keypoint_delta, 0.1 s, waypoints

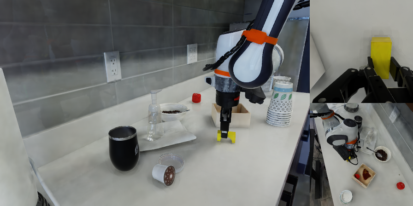R 236 334 658, 4 99 11, -36 12 -92, 30. Camera 368, -1 31 95, 100 4 0

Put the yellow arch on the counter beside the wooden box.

R497500506494503479512497527
